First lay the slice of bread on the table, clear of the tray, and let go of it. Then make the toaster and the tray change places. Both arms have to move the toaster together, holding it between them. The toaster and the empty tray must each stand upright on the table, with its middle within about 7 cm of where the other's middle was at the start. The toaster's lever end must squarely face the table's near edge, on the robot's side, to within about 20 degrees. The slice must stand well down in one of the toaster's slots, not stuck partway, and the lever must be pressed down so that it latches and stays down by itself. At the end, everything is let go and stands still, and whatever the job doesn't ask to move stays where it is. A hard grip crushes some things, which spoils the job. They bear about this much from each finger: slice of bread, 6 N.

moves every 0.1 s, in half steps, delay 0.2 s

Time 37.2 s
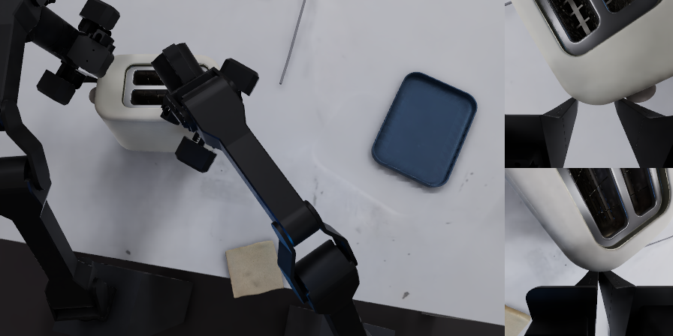C575 R489689327505593535549467580000 L432689351528596508450522416044

R481494498503496506500 L518496497
R492492500503492506500 L526496487499498494500
R502492500501488506500 L534496477499492494500
R508490500503484506500 L540496474499490494500
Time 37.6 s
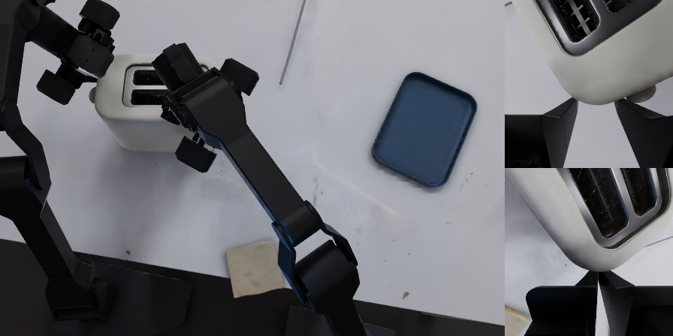C575 R490689327505593535549467581000 L432689351528596508450522416044

R508490498503484506500 L537496472499490494500
R504490497503484506500 L534496477501492494500
R504492499501486506500 L534496477501492494500
R504492499501484504500 L536494477501490494500
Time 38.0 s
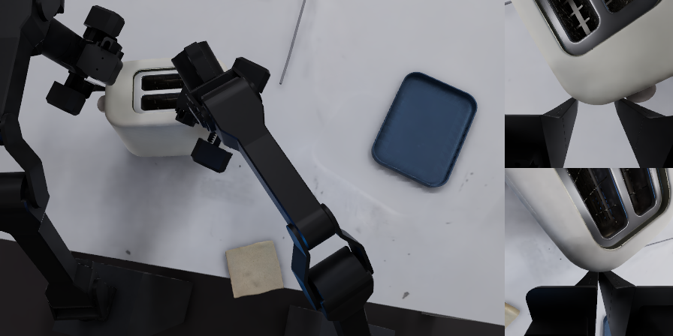C575 R496689327502594535542467585000 L436689346527596511458522412044

R506492499503484506500 L540496474499490494500
R504492497503484506500 L537496472499490494500
R500492498501484506500 L534496477499492494500
R500492498501484506500 L536494477501494494500
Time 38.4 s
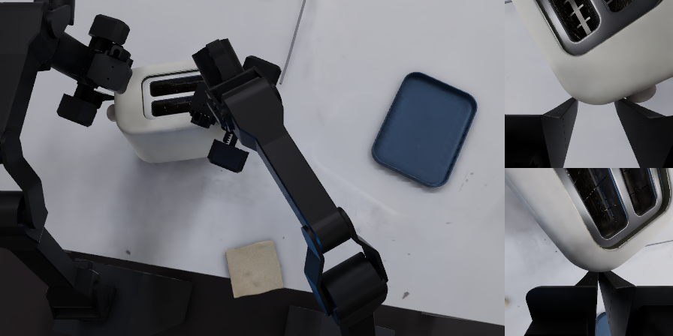C575 R500689327500594535537468587000 L440689342526596513465522409044

R502494498501484506500 L538494476501492494500
R502494498503484506500 L538494476501490494500
R502492498503482506500 L536494477501492494500
R499492496501482506500 L534494477501492494500
